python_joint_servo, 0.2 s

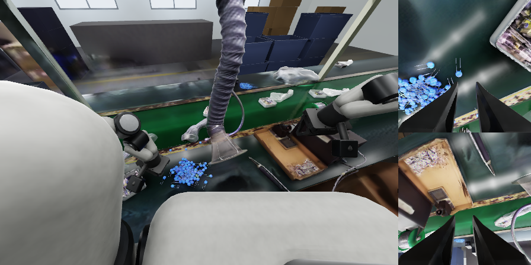R joints 60 97 103 -120 24 -73 -99, 353 -296 226, 29 0 -96, 2 100 0, 26. L joints -57 79 -76 -128 -75 -55 -37, 298 221 50, 1 1 -100, 37 93 1, 26. Torso joints 543. Base. Camera 63 60 529, 69 -1 -72, 0 -100 1
right.servo_j([1.039, 1.686, 1.802, -2.086, 0.424, -1.275, -1.733])
right.gripper.move(0.026)
left.servo_j([-0.990, 1.381, -1.333, -2.228, -1.316, -0.967, -0.645])
left.gripper.move(0.026)
torso.move(0.543)
base.move(0.000, 0.000, 0.000)

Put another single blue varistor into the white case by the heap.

left.servo_j([-0.945, 1.315, -1.331, -2.206, -1.344, -0.950, -0.660])
left.gripper.move(0.027)
base.move(0.000, 0.000, -0.003)
